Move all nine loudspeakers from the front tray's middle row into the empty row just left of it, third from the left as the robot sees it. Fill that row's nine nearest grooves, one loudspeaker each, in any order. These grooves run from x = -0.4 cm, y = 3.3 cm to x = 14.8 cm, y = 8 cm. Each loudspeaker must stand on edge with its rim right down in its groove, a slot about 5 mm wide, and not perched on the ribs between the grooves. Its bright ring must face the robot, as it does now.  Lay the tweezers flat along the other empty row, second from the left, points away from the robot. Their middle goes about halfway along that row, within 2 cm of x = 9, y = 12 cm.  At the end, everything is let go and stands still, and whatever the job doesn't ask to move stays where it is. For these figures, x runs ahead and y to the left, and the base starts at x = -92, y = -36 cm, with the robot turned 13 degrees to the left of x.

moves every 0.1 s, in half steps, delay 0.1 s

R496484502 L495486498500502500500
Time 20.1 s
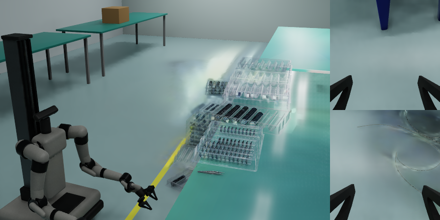C521 R427862632561568459464477409089e325805687 L484858761573567483462519409089e372804797

R496468506 L492470497501504502500
R491442504504500500500 L486446497503506503500
R483430505506502504500 L476438495504510505500
R477414503506500504500 L472424490502512506500
R479408507505500502500 L468420492502512506500
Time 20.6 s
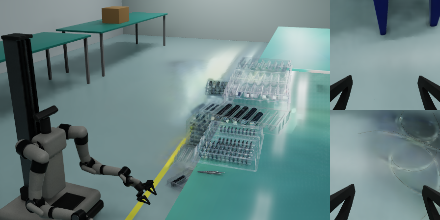C521 R425848632560569460464478409089e322804685 L482846760571568481458518411089e372804801

R478404505505500502500e492498492 L468416492502512506500
R478406509506500504500 L469416493502512506500
R480406508508500503500 L472414496504512505500
R481402506505500502500 L477404497503512503500
R484394502504500500500 L478400494503512503500
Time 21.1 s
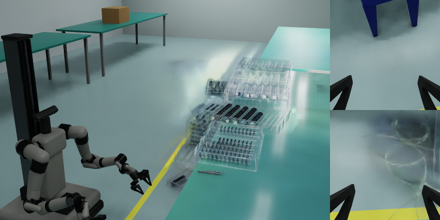C521 R419825633556574463464481409089e321803682 L473826757564573475448516416089e374801807

R484396509 L478402494503512503500
R483398505505500502500 L478404494503512503500
R483400507504496498500 L478402494503510503500
R481430497502502506500e492434464 L488438498503506501500
R479420491500498500500 L490432502504506500500
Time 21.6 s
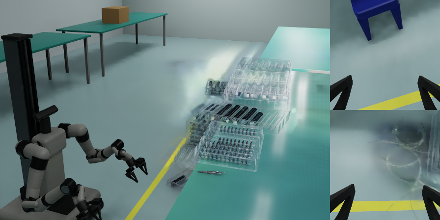C521 R415802635557575466465485408089e322795673 L466804754557576469439514422089e381794810

R488448503504502505500 L491450504
R485432500502498499500 L484432498503506501500
R490452508503498503500 L489450500
R492470506503504507500 L496468502
R489452505503500503500 L491452504504502500500
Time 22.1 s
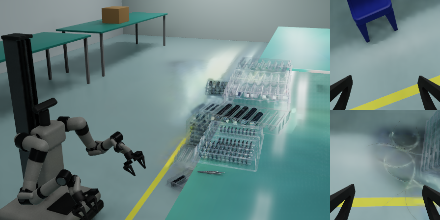C521 R412788634557575467465485408089e320780670 L464792753556576467436514425089e381779814

R488456507505502507500 L486462504504504505500e498428520
R484432498502498499500 L483434496503508503500e508420520
R489448505501500502500 L494448500
R493468505502504506500 L501466502
R491454510503500503500 L488450498503504501500
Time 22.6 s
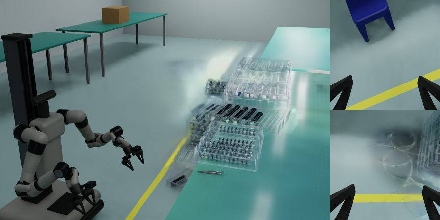C521 R410778634556576468465487407089e318770670 L461784753552578466432513428089e381767817

R488456507505504507500 L486460504
R485428500502498499500 L481434497503506503500e504422516
R490448506503500503500 L487452499503506501500e499422520
R493466503501506508500 L499470503
R488452507502500504500 L491450499503504501500
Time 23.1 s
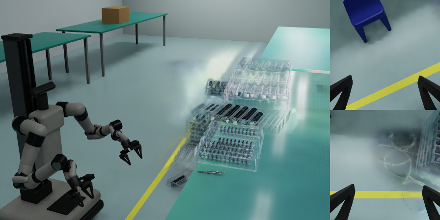C521 R408768634554578468465487407089e316757671 L459774752551579465430514430089e380752820

R489456509507502506500 L482464499502504506500
R484428498502500499500 L481434495502508504500
R491448504503500503500 L486452497503506501500
R493468503501504508500 L492470497
R490452506502500504500 L486454497503506503500e502422514
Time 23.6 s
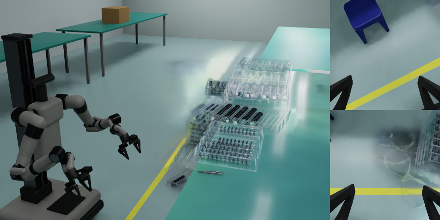C521 R406758635554579471465489407089e314746672 L455765751547580464427513433089e379740821

R488454507504504505500 L486462502502504506500e501422517
R485428500502500499500 L488432498503506501500
R490446508504502505500 L490448498
R484430502502498499500 L485430495503508501460
R487452505503500503500 L488450498503506501460
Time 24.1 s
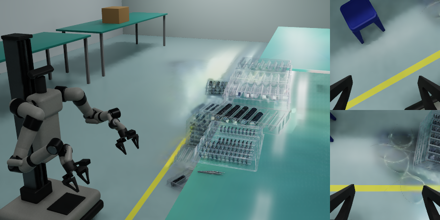C521 R404748635553580472465491407089e313734672 L452756751543582463424510436082e379726824

R493468503501506508500 L493470499502504499460
R489448505502500504500 L486452497503506501464
R489452509507504506500 L483460501502504506480
R484430498502500499500 L481434495502508504494
R492450506502500504500 L486450497503506503500e505418513
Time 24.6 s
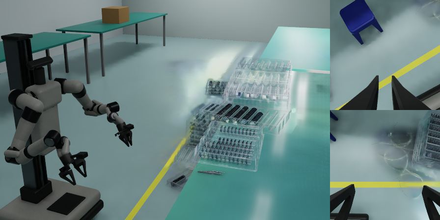C521 R401738636552581473465492407089e310722673 L449747750541583462422510439017e379712826

R493468505501504508500 L492472497e501422513
R488450507503500503500 L491450499503504501500
R488454507506504504500 L495452504
R484430498502500499500 L485428495501508502500
R490448508503502507500 L489452500
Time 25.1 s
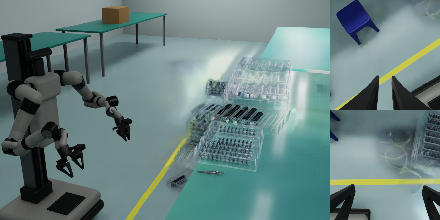C521 R399727636551583475464494407089e309709674 L446737748536584461419508442018e379696828

R483430501503498501500 L483434496503508501500
R490450506503500503500 L487452499
R493468503501506508500 L493468499
R490450506502500504500 L485450495502506504500
R488452507505504507500 L487456499502504504500
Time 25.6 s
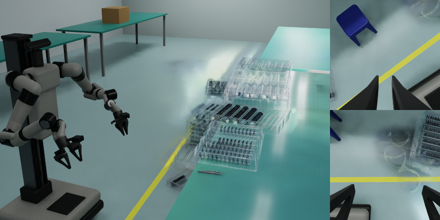C521 R397717636549584476464494407089e307698674 L443728747534585460417508445018e379684829

R484428498502500499500 L481434495502508504500e508414510
R490450508503500503500 L486452497502506504500e508416510
R493466503501504508500 L502468504
R488452507502500506500 L494450502504504498500
R488452507504504505500 L490454502
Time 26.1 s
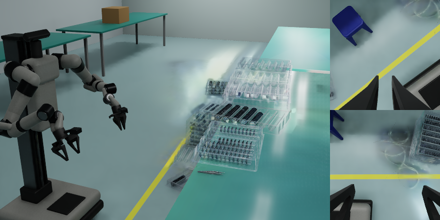C521 R394707637548585477464495407089e306686674 L440719746530586459414505449018e380669830

R485428500502500499500 L482430494501508502500
R490448508505502507500 L487452499502506504500
R485430500503498501500 L483432496502508504500
R490450506502500504500 L488452498503506501500
R492468501501506508500 L497468499
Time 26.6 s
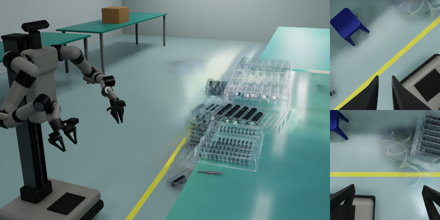C521 R392694637548585479464497407089e303673674 L437708746526587459412504453018e380655831

R489452509503500503500 L486450497502506504500
R488452507504504505500 L487454501
R484430498502500499500 L482430494501508502500
R490448508505502507500 L487452499503506501500e508420503
R483430501503498501500 L482432494502508504500e513412505
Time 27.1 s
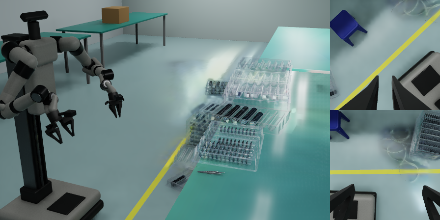C521 R389684637546586480463498407089e302661675 L434699744523588458410503457018e381642831

R490450508502500504500 L489450500
R492468501501506508500 L506464504
R490450508503500503500 L489452500503504501500
R489450505504504505500 L486456497
R484428498500500500500 L479430491501508502500
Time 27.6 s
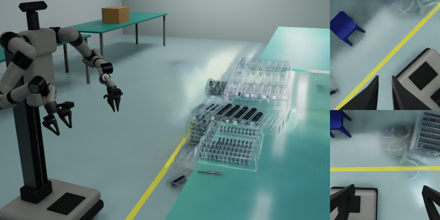C521 R386673637544588481463499407089e300647675 L431688744519589458408501460018e382626831

R491448510503502507500 L484452498503506503500e509422501
R486440502502500504500 L487440495501508502500e512416502
R493460509503502507500 L494462502
R486446504503504507500 L496448500502504499500
R492462506504504505500 L491464499
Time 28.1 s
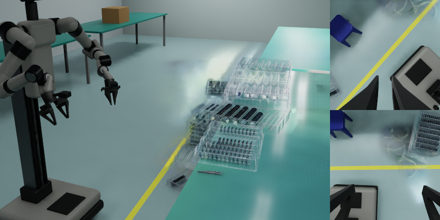C521 R385662638543589483463500407089e298636675 L428680743516590459407500464018e383613831

R494476502502504504500 L495474498
R498494505 L497490499
R498500505 L497496499
R498500505
R497500503
R500500504
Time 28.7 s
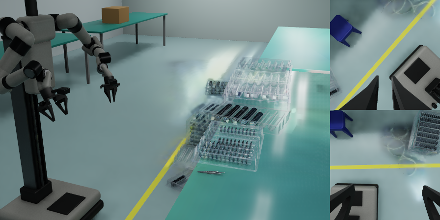C521 R384659638543589483463500407089e298631676 L427677743515590459407499464018e383609831

R500498504
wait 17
R500498500500500500500 B505498500
B510497500
B514495500
B517493500
B518493500
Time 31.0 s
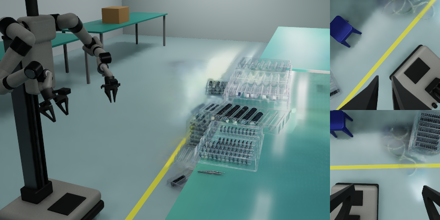C521 R386660636543589483463500407089e300632674 L429676741515590459406500465018e385609829

B518493500
B518493500
B519493500
B519493500
B519493500
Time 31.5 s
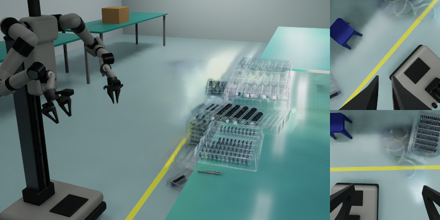C521 R390660633543589483463500407089e304632671 L433676737515590459406500465018e389609825

B519493500
B518492500
B518492500
B518492500
B518493500
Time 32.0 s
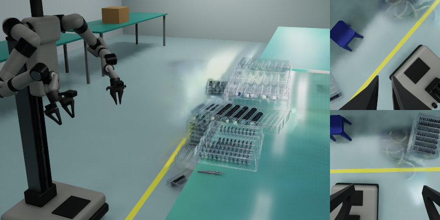C521 R394660628543589483463500407089e309632666 L438676732515590459406500465018e394609821

B518493500
B519493500
B519493500
B519493500
B519493500
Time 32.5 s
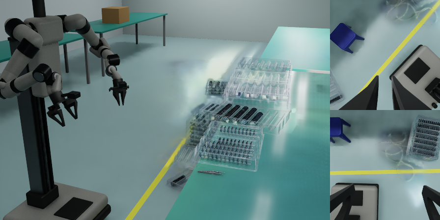C521 R399660624543589483463500407089e313632662 L442676729515590459406500465018e398609817

B518493500
B518493500
B518493500
B518493500
B518492500
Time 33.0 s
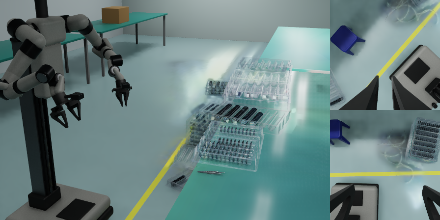C521 R403660620543589483463500407089e318632657 L447676724515590459406500465018e403609812

B519492500
B519492500
B519493500
B519493500
B518493500
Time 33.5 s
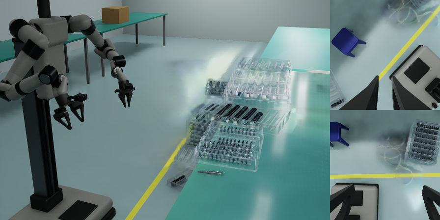C521 R407660616543589483463500407089e322632654 L451676720515590459406500465018e407609808

B518493500
B518493500
B518493500
B518493500
B519493500
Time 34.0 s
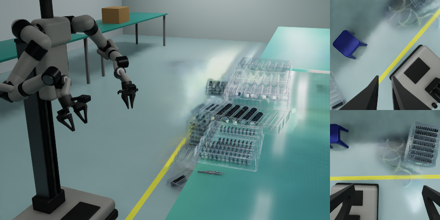C521 R412660611543589483463500407089e326632649 L456676716515590459406500465018e412609804

B519493500
B519493500
B518492500
B518492500
B518492500
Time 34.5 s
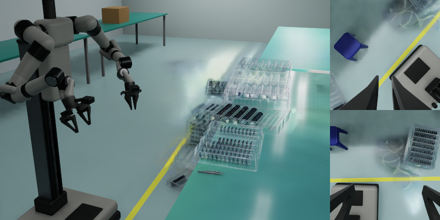C521 R416660607543589483463500407089e331632645 L460676712515590459406500465018e416609800

B518493500
B519493500
B519493500
B519493500
B518493500
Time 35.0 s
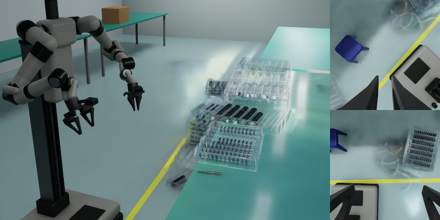C521 R421660603543589483463500407089e335632641 L464676708515590459406500465018e420609796

B518493500
B518493500
B518493500
B519493500
B519493500
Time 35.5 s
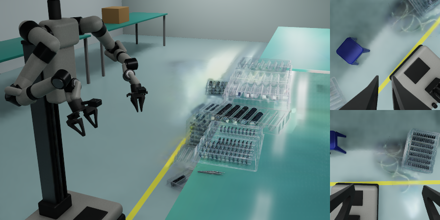C521 R425660599543589483463500407089e339632637 L469676703515590459406500465018e425609792

B519493500
B518492500
B518492500
B518492500
B518493500
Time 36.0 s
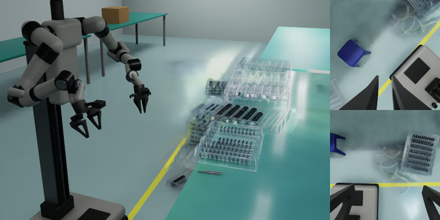C521 R430660595543589483463500407089e344632632 L473676699515590459406500465018e429609787

B518493500
B518493500
B519493500
B519493500
B519493500
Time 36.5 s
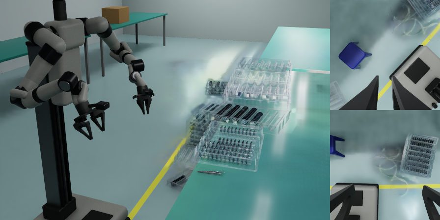C521 R435660590543589483463500407089e349632628 L478676694515590459406500465018e434609783

B519493500
B518493500
B518493500
B518493500
B518492500
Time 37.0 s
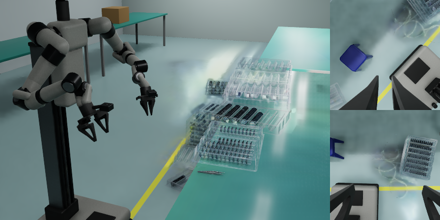C521 R439660586543589483463500407089e353632624 L482676691515590459406500465018e438609779

B518492500
B519492500
B519493500
B519493500
B519493500
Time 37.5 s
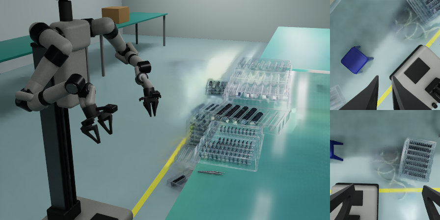C521 R443660582543589483463500407089e357632620 L486676686515590459406500465018e443609775

B518493500
B518493500
B518493500
B518493500
B518493500
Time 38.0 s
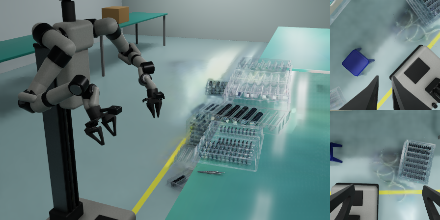C521 R448660578543589483463500407089e362632616 L491676682515590459406500465018e447609771

B519493500
B519493500
B519492500
B519492500
B518492500
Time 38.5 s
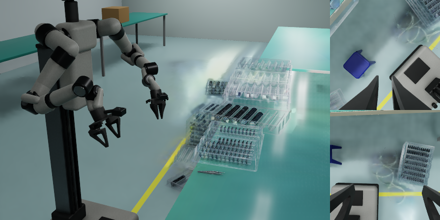C521 R452660574543589483463500407089e366632611 L495676678515590459406500465018e452609766

B518493500
B518493500
B518493500
B518493500
B518493500
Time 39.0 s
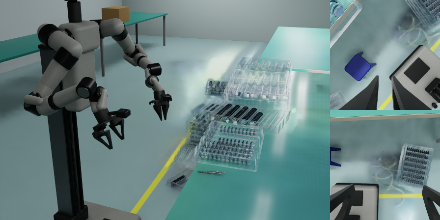C521 R456660569543589483463500407089e371632607 L500676674515590459406500465018e456609762

B519493500
B519493500
B519493500
B519492500
B518492500
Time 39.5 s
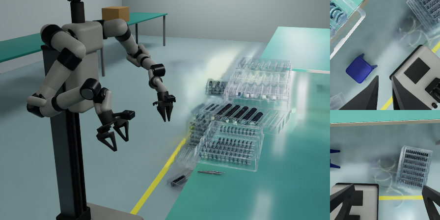C521 R461660565543589483463500407089e375632603 L504676670515590459406500465018e461609758

B518492500
B518493500
B518493500
B518493500
B518493500
